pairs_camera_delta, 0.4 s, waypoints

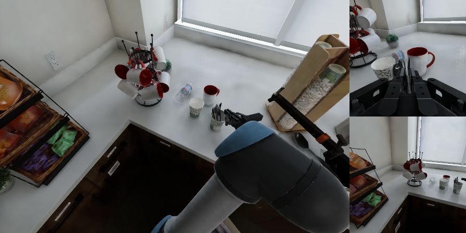R 273 -21 827, -36 -57 74, 93 -19 30, 9. Camera 817, 0 -60 -80

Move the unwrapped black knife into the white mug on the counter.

position x=-18 y=-47 z=+38 rotation rx=+1.1 ry=-4.4 rz=+0.6 grip=+1
